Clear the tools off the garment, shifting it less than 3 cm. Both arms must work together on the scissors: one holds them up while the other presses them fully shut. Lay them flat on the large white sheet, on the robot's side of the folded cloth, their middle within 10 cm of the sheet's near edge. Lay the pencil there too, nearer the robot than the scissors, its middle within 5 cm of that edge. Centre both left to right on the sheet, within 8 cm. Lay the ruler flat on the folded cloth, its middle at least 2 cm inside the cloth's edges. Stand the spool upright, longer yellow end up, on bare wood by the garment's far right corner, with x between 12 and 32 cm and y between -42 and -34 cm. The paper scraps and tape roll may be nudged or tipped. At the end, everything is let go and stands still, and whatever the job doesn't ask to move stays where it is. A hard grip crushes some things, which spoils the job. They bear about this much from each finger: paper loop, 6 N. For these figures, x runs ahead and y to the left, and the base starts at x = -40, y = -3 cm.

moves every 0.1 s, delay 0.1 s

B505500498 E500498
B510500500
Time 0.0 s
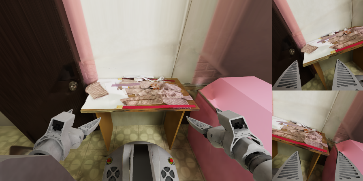C536 R577595333503536593594468509119e606547176 L445597332500536593595529489119e449556168 E500536

B515500501
B519500501
B521500501
B521500501
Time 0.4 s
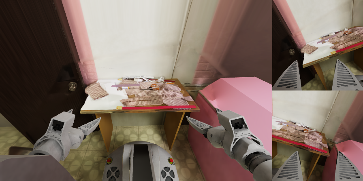C535 R576595339504536593595468508119e603546181 L444596339500536593595529488119e447556174 E500536

B521500502
B521500502
B522500502
B522500502
